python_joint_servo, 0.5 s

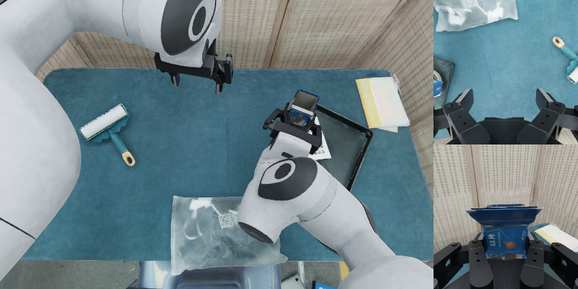R joints -19 -13 33 -150 -125 138 107, 547 -214 303, 89 -38 -24, -39 -92 0, 46. L joints -34 9 14 -95 -2 101 124, 559 34 382, -4 2 -100, 15 99 1, 85. Camera 226 -19 863, 37 1 -93, 4 -100 1
right.servo_j([-0.332, -0.227, 0.577, -2.623, -2.185, 2.409, 1.860])
right.gripper.move(0.046)
left.servo_j([-0.588, 0.156, 0.236, -1.659, -0.035, 1.771, 2.163])
left.gripper.move(0.085)

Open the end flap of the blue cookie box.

right.servo_j([-0.391, -0.202, 0.513, -2.616, -2.140, 2.392, 1.799])
left.servo_j([-0.544, 0.118, 0.267, -1.702, -0.035, 1.776, 2.270])
